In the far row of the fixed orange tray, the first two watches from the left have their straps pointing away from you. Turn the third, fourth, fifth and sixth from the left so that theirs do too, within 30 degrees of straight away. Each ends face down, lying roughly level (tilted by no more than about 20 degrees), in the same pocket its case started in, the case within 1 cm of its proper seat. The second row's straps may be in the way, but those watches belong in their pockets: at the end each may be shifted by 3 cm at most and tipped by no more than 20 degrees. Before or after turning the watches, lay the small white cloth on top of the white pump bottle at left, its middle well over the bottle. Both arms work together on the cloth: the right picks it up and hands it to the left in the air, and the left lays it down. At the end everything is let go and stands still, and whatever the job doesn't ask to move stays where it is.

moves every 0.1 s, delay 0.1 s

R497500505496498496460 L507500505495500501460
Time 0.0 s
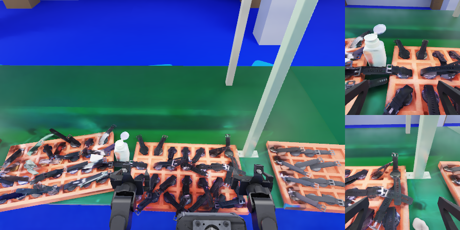C545 R577692363504534594600500495099e583691242 L464694365504536593600498496100e450691246

R494500510492496491460 L515500511490501501460
R488494521489491484461 L532493526486502501461
R486491530485487479481 L543491536481502502481
R483492539480481474500 L555491544475504502500
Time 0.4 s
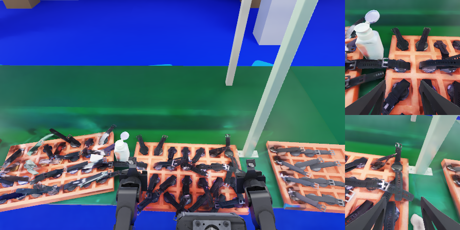C545 R573693367503553585598481508044e588689255 L472695371502559581600501497045e455690260

R480495543475476471500 L558496546470504503500
R481496549473471471500 L557502550469504502500e525469597
R481499550471468474500 L555510549467505502500e522457596
R489509547471468477500 L537525541469506504500
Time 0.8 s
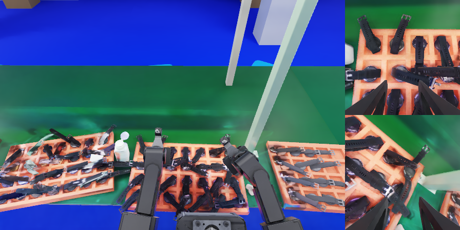C545 R562692384498582557569460560044e598676288 L494695388501588547600503491045e467682293

R493518543471470481500 L524535533472504502500
R503529532475477486500 L512535518478502501500
R503533523478482491500 L505529509484501501500
R502528513483489493500 L502514504492500500500e495484517
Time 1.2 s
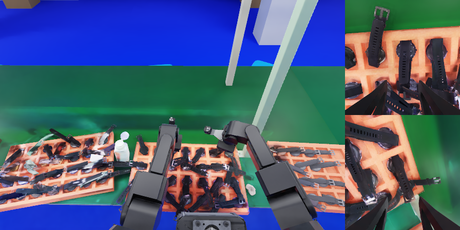C545 R559697397496595531535472590044e598656315 L500705397500597522599503487045e471669313

R505519509488493494500 L503503502496500500500e493489511
R506510504494497497500 L498498502500502503500
R508503501497501497500 L493497504
R505501500 L495497503
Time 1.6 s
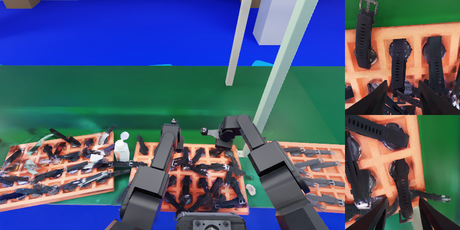C545 R558703400497598518524483596044e592644326 L502707397502598517599500487045e471666316

R504501500 L497497503
R503500501 L498497503
R503499501 L498498502
R502498501
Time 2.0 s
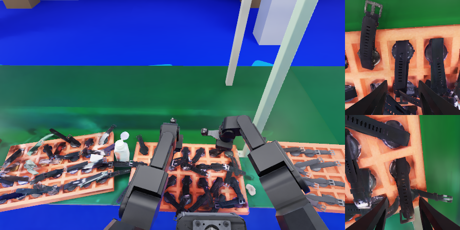C545 R559704400498599517524484596044e592644326 L501706398501598518599501487045e470665316

R501497502
R501498502
hold
hold
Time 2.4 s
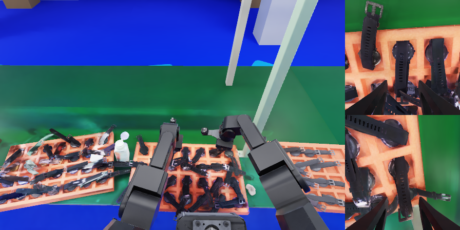C545 R559703400499598517524484596044e592643326 L501707398501598518599501487045e470665317

hold
R501506501 L500507500498500500500
R501513501498500500500 L500513501495500500500
R503516500496500499500 L499516502494500501500
R500514501497500499500 L501513502494499500500
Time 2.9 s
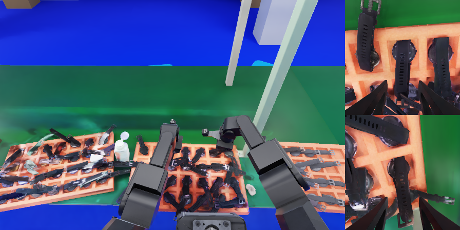C545 R560707401498599516524485596044e591642327 L500711399500599513599502486045e470663319

R500511501498500499500 L502512500495499499500
R500510499 L502510500496500499500e499488510
R501508499498500499500 L504508499496500499500e499489509
R500507500 L499506502498501503500
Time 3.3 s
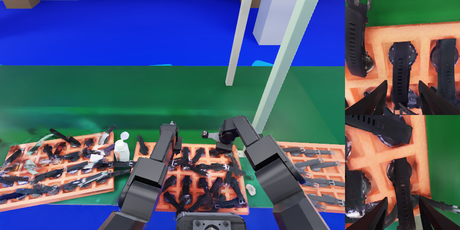C545 R560711401498599513524488596044e587638330 L502715398502600507599499486045e470659322

R499506501498499499500 L498506502498499501500
R499507501 L500508500497499501500
R500505500 L503506499
R501504499 L503502499
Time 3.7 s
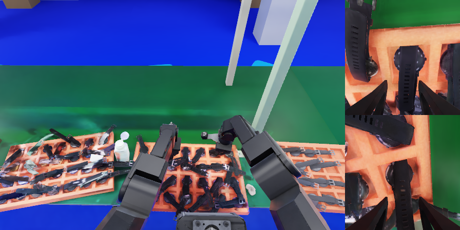C545 R560713401498599512523489597044e584635332 L499717399499600505599501488045e470656325

R501503499 L506500499e501496503
L506499500e501496503
R497499501 L500498502
R497499501 L503498501
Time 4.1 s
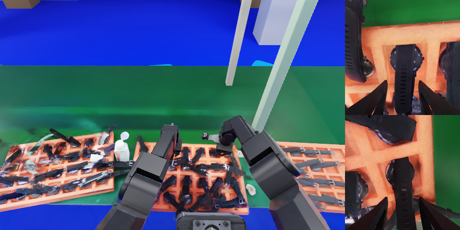C545 R561714401498599511523489597044e584635332 L500718399499600504599501487045e471654326

R498499501 L502499501
hold
hold
hold
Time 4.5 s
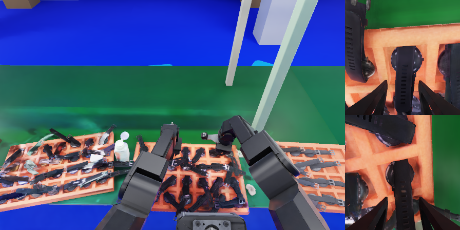C545 R560714401498599511523489597044e583634333 L501717399500600504599501487045e471654326

hold
hold
hold
hold
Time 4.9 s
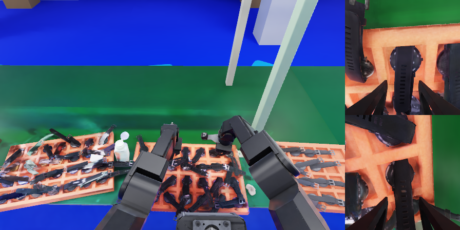C545 R560714401498599511523489597044e583634333 L501718399500600504599500487045e471654326

hold
R499500500500500500464 L500500500499501500465
R500500500500500500464 L500500500499500500465
R500500499500500500479 L500499500500500500479
R500500499500500500491 L500499500500500499487
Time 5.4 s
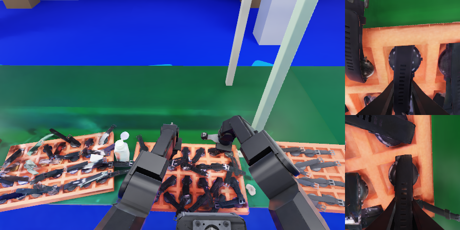C545 R560714401499599511523489597019e583634333 L500718399500600503599500488024e471654326

R499501499500500501491 L501500500500500500487
R498501499500500501491 L502500500500500500487
R499495499 L500495499504501499490
R500487501 L499489498508500499490
R498484502500497502490 L499489498512500499490
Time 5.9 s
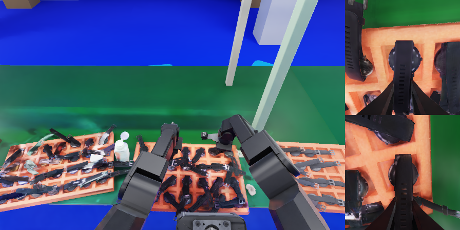C545 R560711402500599512522489597019e584634333 L502715399502600507599499487023e470656324

R501486501500495500490 L497490499512500499490
R501488505501485498490 L497489504508502500490
R500488511503476497490 L498490507505505501490e489497503
R505485515503469492490 L494493512503513503490e485486512
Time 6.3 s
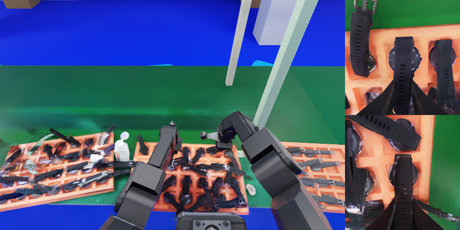C545 R559709401495599511506489599018e583631334 L502713398504599516599499485023e466662320

R500488513502463491490 L487488520503520506490
R502493511503460488490 L485485523502529508490
R503496510503458489490 L485491518502539510490
R499497507503454489490 L483497511502543512490
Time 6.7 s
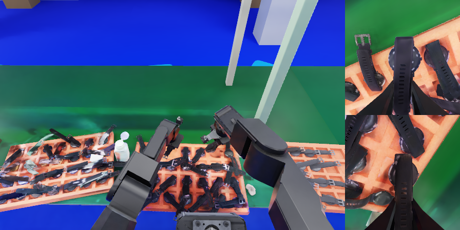C545 R556706406495599513443487581018e571619338 L502707406505597522579509439023e461651327

R495496507504452489490 L480499508502545514490
R491497504503454491490 L480497510503547516490
R491499502502458492490 L483494511502547516490
R495500501501471494490 L486494510502548517490
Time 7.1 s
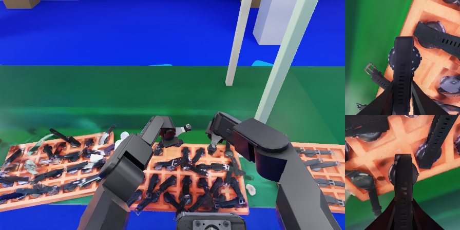C545 R552705409497599516406492533018e572618339 L499707408506597524523522405023e460637335

R500498502501483496490 L493496507503550518490
R503496503501492497490 L501499504501552519490
R505495503 L501501504500554519490
R505495504 L507498505504554519490
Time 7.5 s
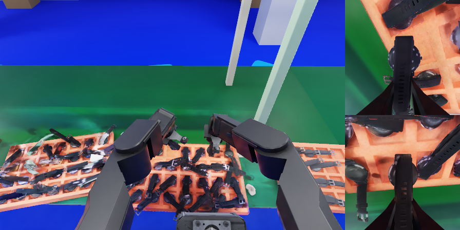C545 R550706408498599515401496511018e572617339 L498707411505597523445522420023e473621340

R504495504 L509497504506555516490
R504495504 L510499497505549512490
R504495504 L510501494506541511490
R503496503 L513501493504530507490
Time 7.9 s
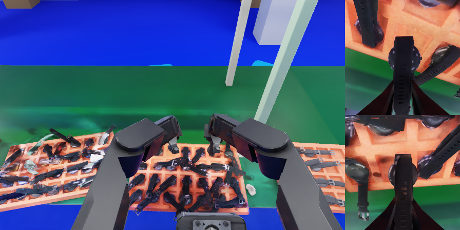C545 R551705409498599515401497511018e572617339 L502707413505595531401509488023e473618341

R503499501 L511500494502520505490
L504498498502510503490
L498497501e493501500
L496497502e493502500
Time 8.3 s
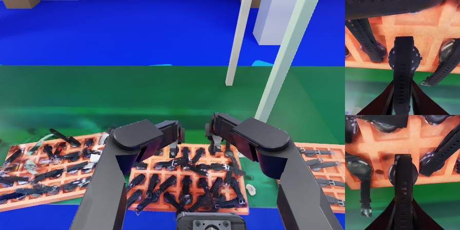C545 R552705409499599516401497511018e572616339 L505707411506594532400504506023e471616341

hold
L501502498
L502502498
L501501498
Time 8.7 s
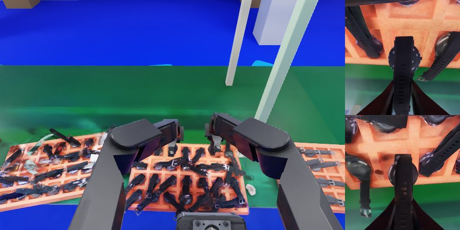C545 R551705409499599516401497511018e572616339 L504706412506594533400504506023e470616341

L501501499
L500502499
hold
L499502499
L499502499
hold
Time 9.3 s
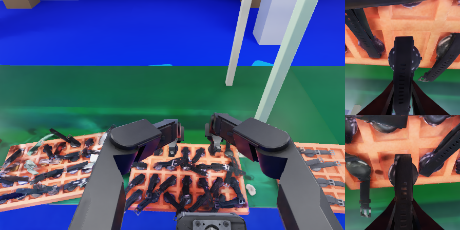C545 R551705409499599516401497511018e572616339 L505706411507594533400505506023e470616341

hold
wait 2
R504503501 L498505501502500500490
R507505502501499500490 L497510501504500499490
R508509501 L497513499
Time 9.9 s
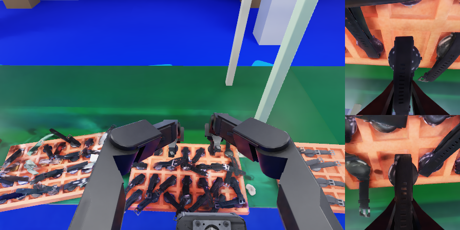C545 R551705409498599517400496508018e572617339 L504708412507593536400505506023e469618341

R509510500 L499511498
R508513498 L502507501
R505516497 L499505504
R504516497 L501506503
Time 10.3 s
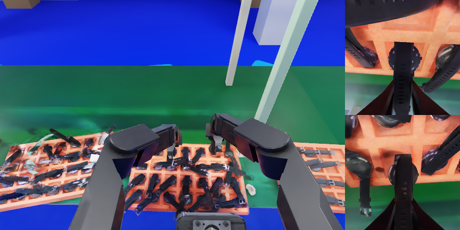C545 R553707410498598518400496509018e572618339 L502712411507593535400506506023e469621341

R503516498 L504508502
R500514498 L504507501
R500514497 L503505499
R502511497 L503503498
